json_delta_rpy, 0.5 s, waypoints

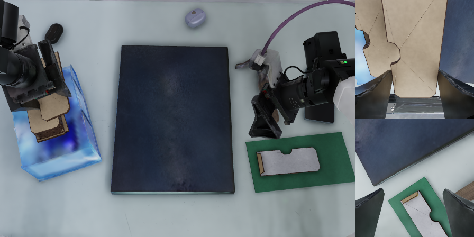R 319 -174 130, 10 68 -73, 84 -45 -31, 83. L 321 266 218, 36 -9 -93, 33 -92 21, 62. Camera -4 2 880, 39 1 -92, 2 -100 0

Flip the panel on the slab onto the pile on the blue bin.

{"right": {"position": {"x": -47.0, "y": -35.7, "z": -38.0}, "rotation": {"roll": -16.9, "pitch": -4.5, "yaw": 22.5}, "grip": 0.99}, "left": {"position": {"x": -8.9, "y": 36.5, "z": -38.0}, "rotation": {"roll": 12.4, "pitch": 3.4, "yaw": 1.6}, "grip": 0.58}}
